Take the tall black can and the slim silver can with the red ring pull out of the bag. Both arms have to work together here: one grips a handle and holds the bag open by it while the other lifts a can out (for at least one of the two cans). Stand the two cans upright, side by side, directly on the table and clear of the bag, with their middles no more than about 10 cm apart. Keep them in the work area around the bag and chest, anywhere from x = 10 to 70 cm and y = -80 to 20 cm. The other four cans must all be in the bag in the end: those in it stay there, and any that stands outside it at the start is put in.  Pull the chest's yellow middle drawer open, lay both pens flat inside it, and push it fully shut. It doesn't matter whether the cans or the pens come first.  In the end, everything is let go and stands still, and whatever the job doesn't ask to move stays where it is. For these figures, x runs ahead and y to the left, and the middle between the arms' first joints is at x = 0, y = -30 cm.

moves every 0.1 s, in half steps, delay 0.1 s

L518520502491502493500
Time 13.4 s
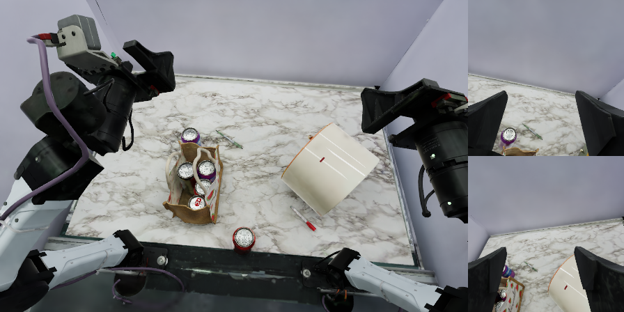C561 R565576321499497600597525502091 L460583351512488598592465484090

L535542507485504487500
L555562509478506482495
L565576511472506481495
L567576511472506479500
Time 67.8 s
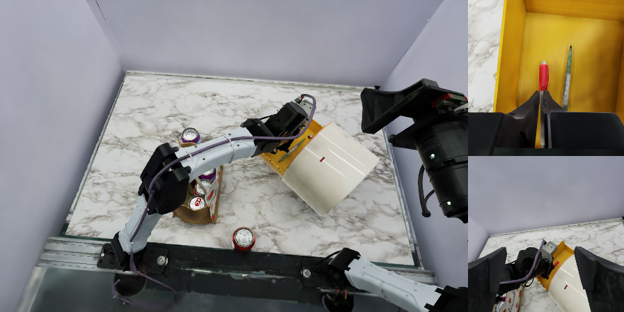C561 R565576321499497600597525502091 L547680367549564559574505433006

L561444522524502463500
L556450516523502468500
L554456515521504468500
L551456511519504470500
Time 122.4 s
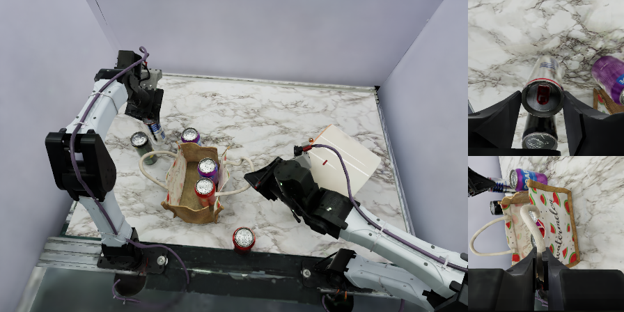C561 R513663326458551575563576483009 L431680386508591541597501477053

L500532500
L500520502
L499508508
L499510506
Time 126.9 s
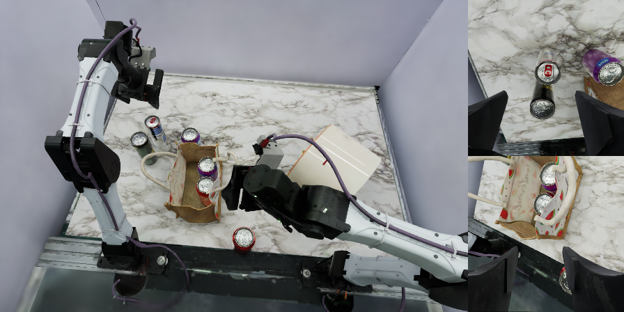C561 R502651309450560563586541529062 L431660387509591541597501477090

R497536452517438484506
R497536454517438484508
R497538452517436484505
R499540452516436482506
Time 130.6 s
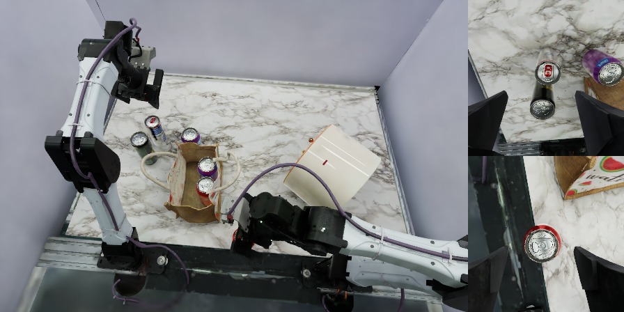C561 R506673287433572516521498598090 L431660387509591541597501477090

hold
R496510504
R492518505500502502500
R490536503
R492550503
R494554503
R492546503
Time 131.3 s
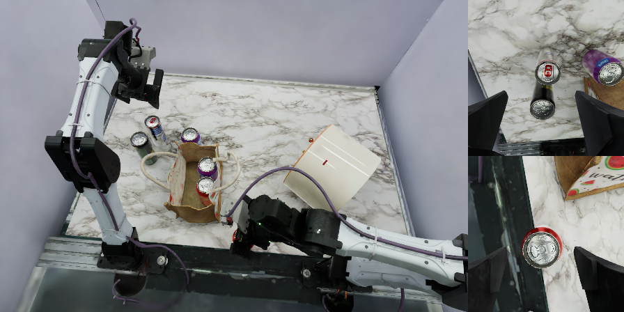C561 R506678287433572516521498598090 L431660387509591541597501477090

R492534503
R494526503
R496524502
R498522502
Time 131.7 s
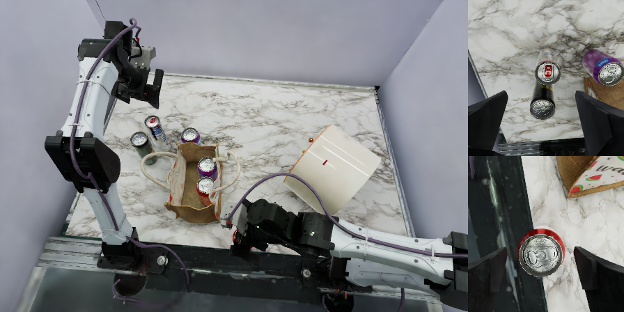C561 R506684287433572516521498598090 L431660387509591541597501477090

R500524502
R502522500500500498500
R504524500
R504520500
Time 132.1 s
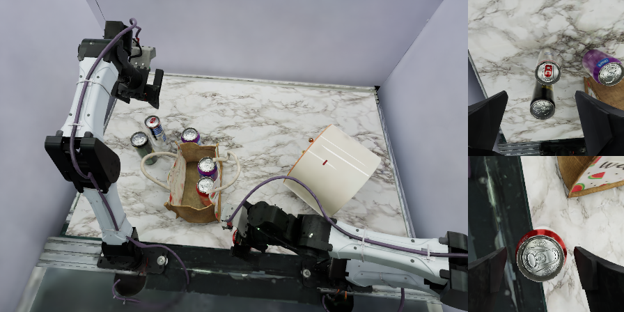C561 R506686287432572516521498598090 L431660387509591541597501477090

R502516502
R502512502
R500508502
R502508502
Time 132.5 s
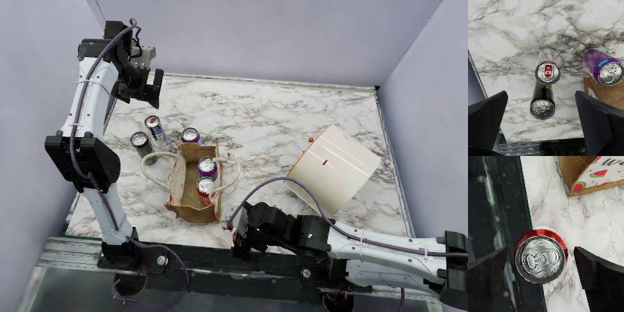C561 R506688287432572516521498598090 L431660387509591541597501477090

R504510502498502496460
R504508502498502496460
R504506502498502496460
R504506502500502498460
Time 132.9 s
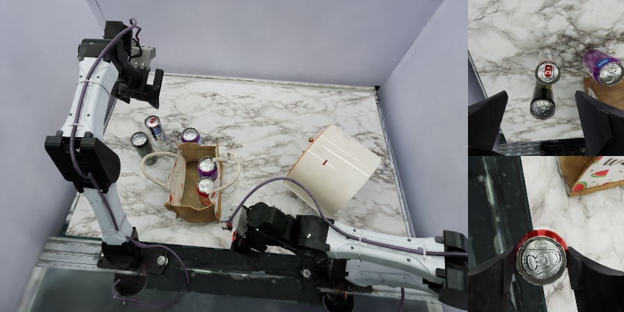C561 R506688287432572516521498598066 L431660387509591541597501477090

R504506502500502498460
R504504500498502498460
R504506500
R504504500
R504504500
R504504500
R504504498
R502504498
R502504498
R502504498
R508490499497500494490
R514474501497498492490
R517446504497498490490
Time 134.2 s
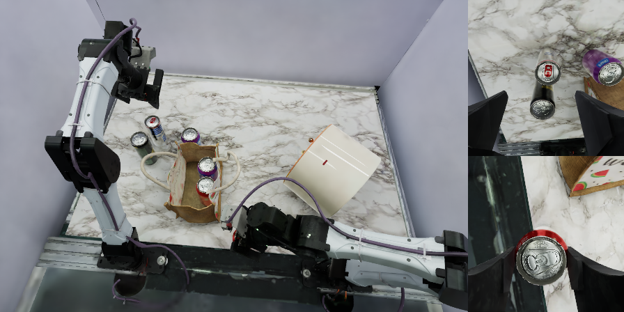C561 R506688287433572516521498598066 L431660387509591541597501477090

R517420508497498490490
R505378510498496496490
R485342510503492506490
R475358507505490514490
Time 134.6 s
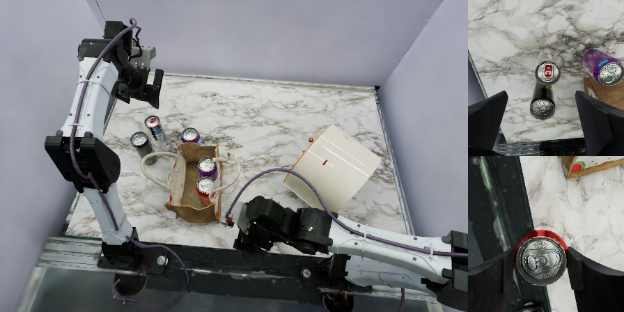C561 R510683287442580514523500597066 L431660387509591541597501477090

R472354501506488516490
R478358496503486512490
R464338500503484512490
R462358504506486519490
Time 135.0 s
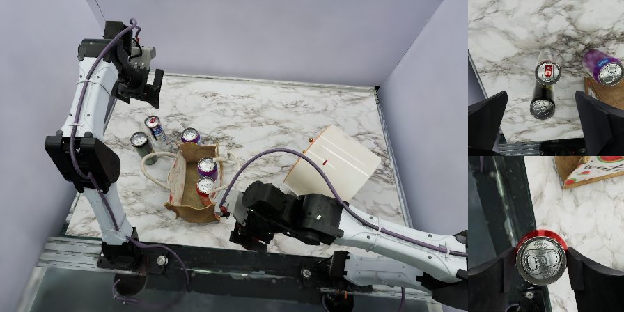C561 R507667288442581512521500598066 L431660387509591541597501477090

R454358507506484523490
R447370513506484523490
R426356524507482527490
R434374523509486531490
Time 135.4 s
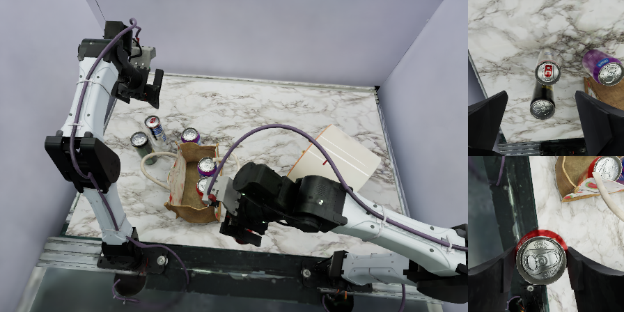C561 R501652290440579509516501599066 L431660387509591541597501477090

R429378533509486533490
R423380538509484533490
R409384551509482533490
R406394560512480535490
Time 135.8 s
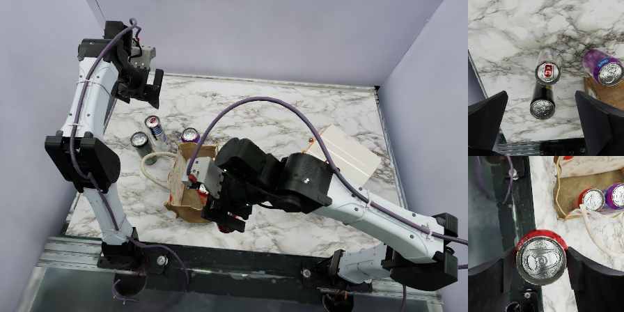C561 R490642296435576507513502599066 L431660387509591541597501477090

R425412550511480529490
R433424549509480527490
R435430551509480527490
R439436550509480527490
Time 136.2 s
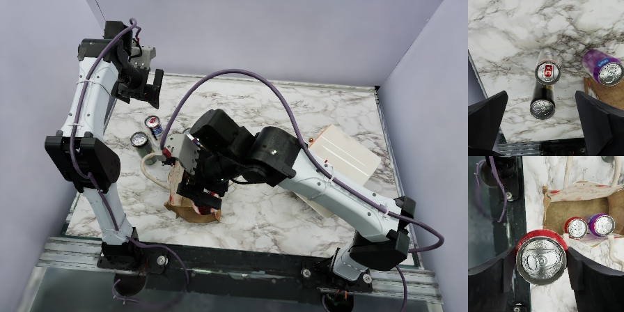C561 R478639306432573504508502600066 L431660387509591541597501477090

R446448546510480523490
R455454533512480519490
R464454520512480517490
R471448511510482519490
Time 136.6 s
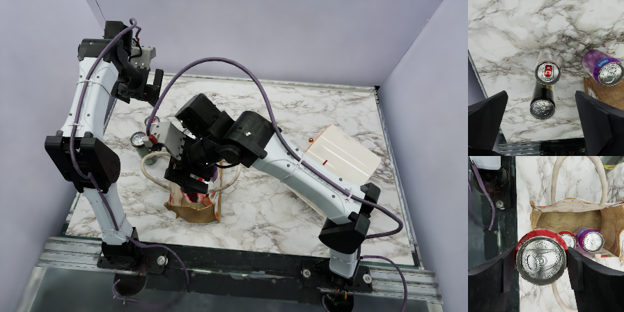C561 R470643314432574500504503600066 L431660387509591541597501477090

R477446506510484519490
R482444502510486519490
R482444502510488519490
R482444500510488519490
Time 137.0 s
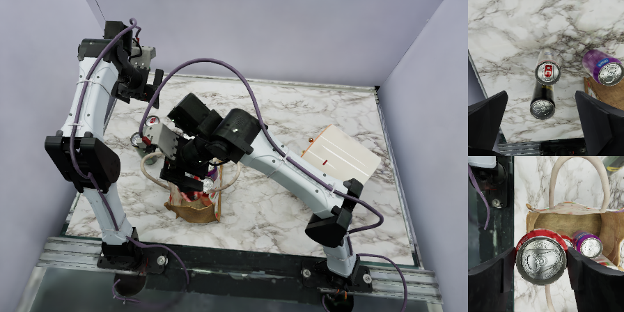C561 R468647316435576498500503600066 L431660387509591541597501477090

R482444500510488521490
R482444500510488521490
R480442500510488521490
R480440500508488521490
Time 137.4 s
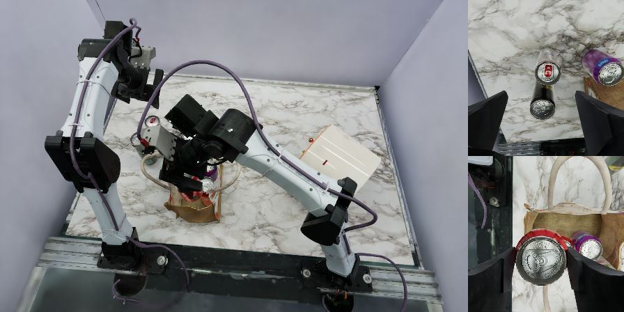C561 R467649317436577497499503600066 L431660387509591541597501477090

R482438498508490521490
R485434495508490523490
R491428493508490523490
R489426493508490523490
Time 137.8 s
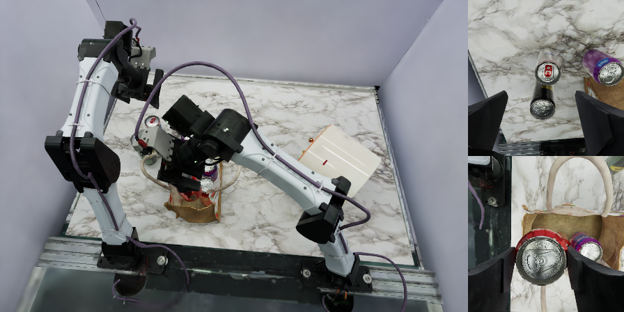C561 R466651317437577496498503600066 L431660387509591541597501477090

R489426493508490523490
R489432495508492523490
R494450497506494518490
R500468498505498512490
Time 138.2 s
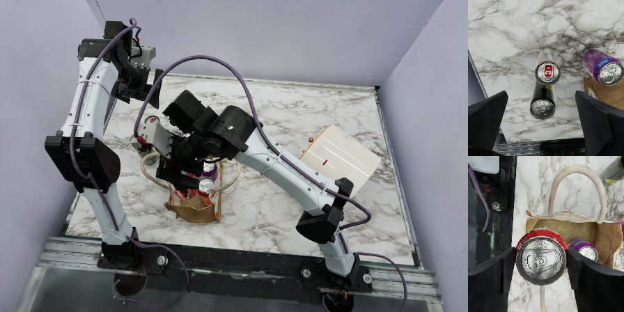C561 R465645317432574495494502600066 L431660387509591541597501477090

R502472500505500510490
R502472502505502508490
R502480502505502506490
R500496502
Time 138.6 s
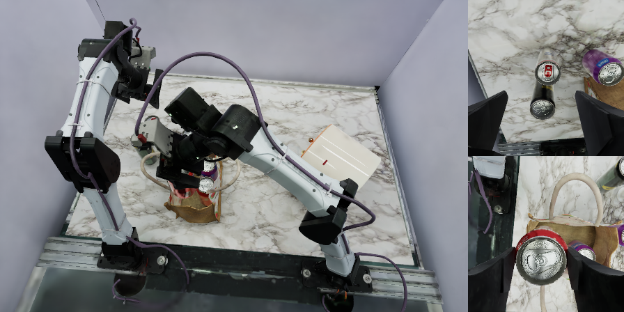C561 R465642316429571495493500600066 L431660387509591541597501477090

R498506504
R498512504
R500512502
R500512502
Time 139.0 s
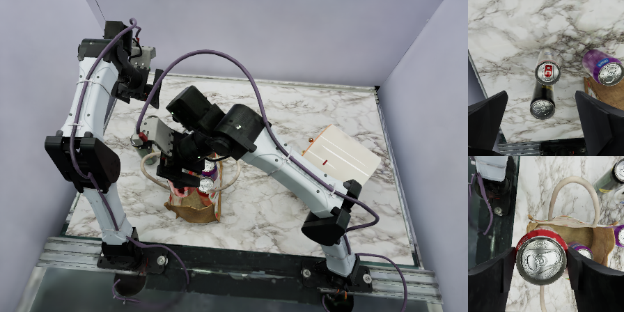C561 R465640316428570496493499600066 L431660387509591541597501477090

R500510502
R500506502
hold
hold
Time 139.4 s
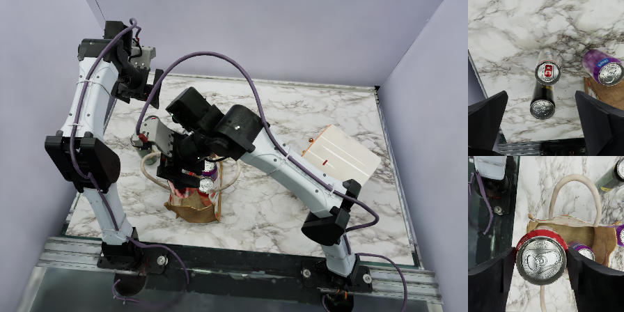C561 R465641316429570496493499600066 L431660387509591541597501477090

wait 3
R498510502500496498490
R496518500498490498490
R496532498498484496490
R494546497495478494490
R490558497491476493490
R485570495489474491490
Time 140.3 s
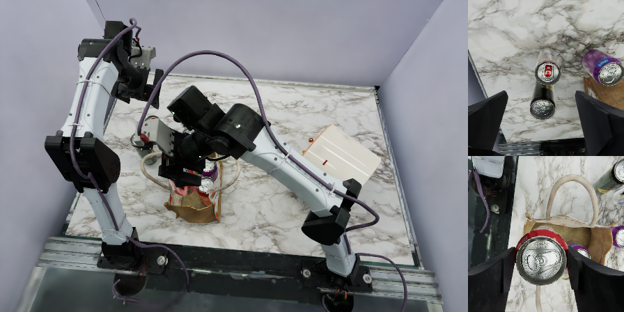C561 R465642317429570495490497599066 L431660387509591541597501477090

R483578494487476489490
R485572491487480491490
R491560487487482495490
R492554485487482495490
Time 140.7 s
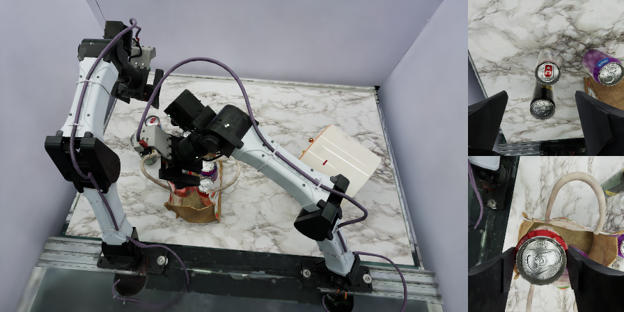C561 R463649318431572489483499599066 L431660387509591541597501477090

R492556485487484495490
R491552487488484497490
R491550487488488497490
R493544487487490495490
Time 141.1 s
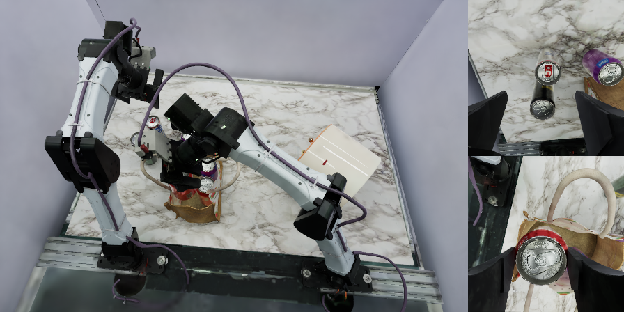C561 R463653318433573485479501598066 L431660387509591541597501477090

R491540491490492499490
R489540491492492501490
R489550493490492501490
R493550491492492501490
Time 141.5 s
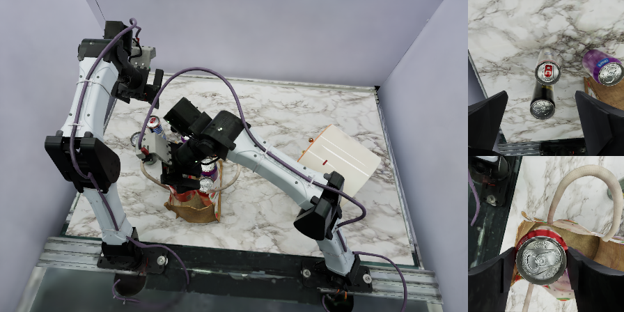C561 R462657318434573484478502598066 L431660387509591541597501477090

R493540491492492503490
R493534491494492505490
R493530491495492507490
R493532491497492508490
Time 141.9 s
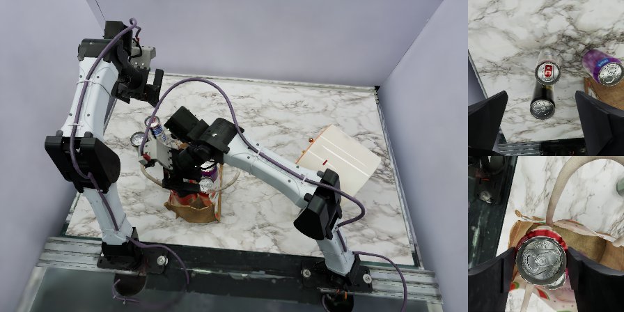C561 R461666319435574482478504597066 L431660387509591541597501477090

R497540488497492508490
R499540486499494508490
R499536486499494510490
R499532486499494510490
